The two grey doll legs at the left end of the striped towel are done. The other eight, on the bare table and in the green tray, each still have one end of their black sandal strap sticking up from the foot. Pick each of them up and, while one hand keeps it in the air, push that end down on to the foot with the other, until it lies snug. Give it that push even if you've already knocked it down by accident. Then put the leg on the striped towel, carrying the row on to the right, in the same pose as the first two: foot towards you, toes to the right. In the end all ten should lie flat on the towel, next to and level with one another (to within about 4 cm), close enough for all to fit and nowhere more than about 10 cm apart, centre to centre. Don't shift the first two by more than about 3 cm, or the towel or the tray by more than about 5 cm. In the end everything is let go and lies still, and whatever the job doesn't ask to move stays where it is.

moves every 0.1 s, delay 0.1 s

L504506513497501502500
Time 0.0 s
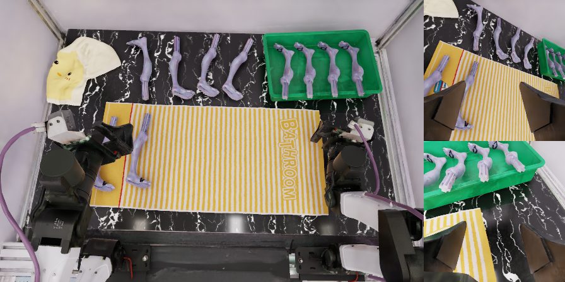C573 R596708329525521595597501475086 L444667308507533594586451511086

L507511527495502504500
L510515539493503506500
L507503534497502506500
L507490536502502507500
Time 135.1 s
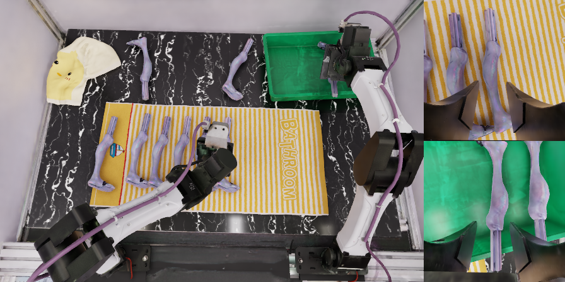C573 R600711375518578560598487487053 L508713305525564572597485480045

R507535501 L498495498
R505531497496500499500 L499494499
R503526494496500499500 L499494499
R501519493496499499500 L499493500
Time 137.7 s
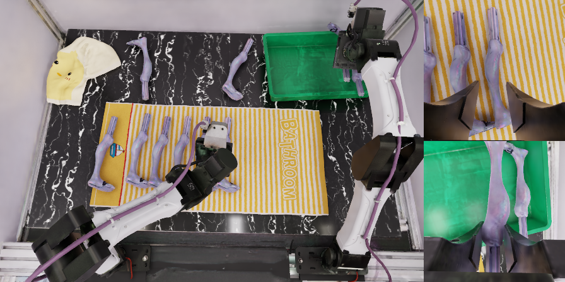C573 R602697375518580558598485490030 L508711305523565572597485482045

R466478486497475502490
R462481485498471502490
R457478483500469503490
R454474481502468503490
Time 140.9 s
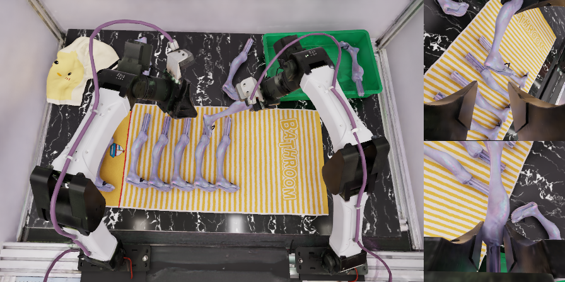C573 R523700338432571483456479587030 L490686330579560515551450431049

R468487475498484514490 L517498496499508489500
R475485478497488513490 L519497497500507490500
R478484482497491512490 L519499496499506492500
R480485484496493511490 L518500495498505492500
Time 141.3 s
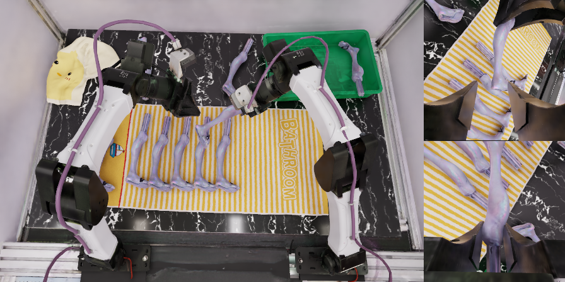C573 R518701335430568476447474581030 L492687331581556514547449428049

R480486484496494510490 L517501493497505493500
R480486484495494510490 L516502492496504493500
R480486483495494510490 L515504491495504494500
R481486484495495509490 L515506491494504494500
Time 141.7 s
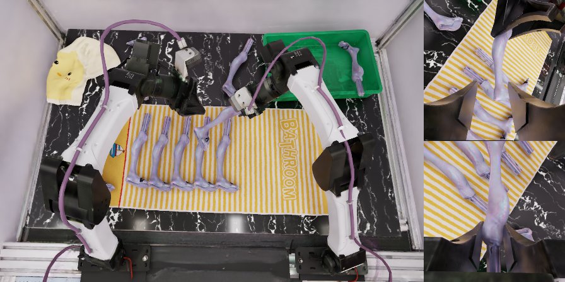C573 R516701335430566474444472578030 L495687333583555514546450426049

R483486484495496509490 L512506489493503495500
R484485485495497508490 L508506489493503495500
R485485486495497508490 L505503489494503495500
R486485486494498508490 L504504489494503495500
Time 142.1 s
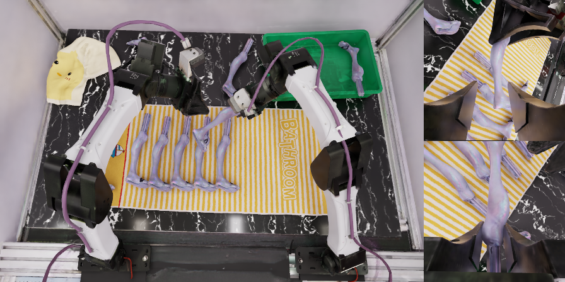C573 R516701334430566473443472577030 L497687333583554514545450426049

R486485486494498508490 L504504488494503495500
R487486488495498507490 L504504488494503496500
R490489491496499506490 L503504488494503496500
R494493495497499504490 L503501491495503497500
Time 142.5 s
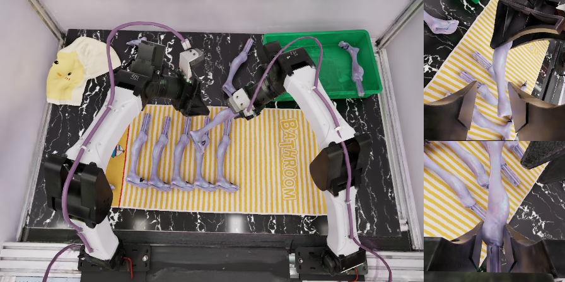C573 R513698331428562469443471577030 L498688332584553512544447427049

R498497498498500503490 L502501493496502498500
L501501495497501499500
L500501497
R502502501 L499501498
